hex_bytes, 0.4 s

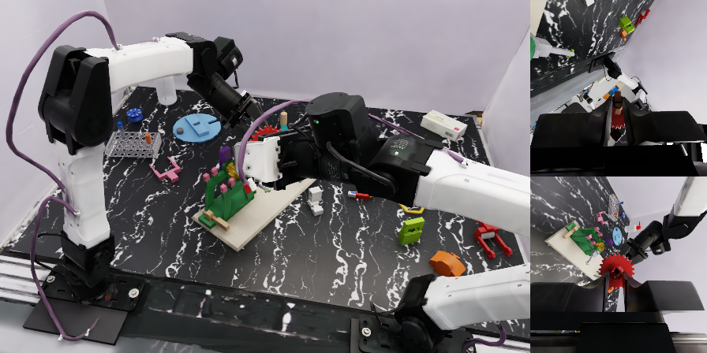R 11 443 532, -72 39 57, -7 -86 50, 26. L 3 488 622, 76 55 -34, 65 -67 37, 20. Camera 716, 0 69 72, 100 0 0

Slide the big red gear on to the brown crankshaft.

7BB7F38587AD7B4830FFF7C78097F87EB7B37F3FFF
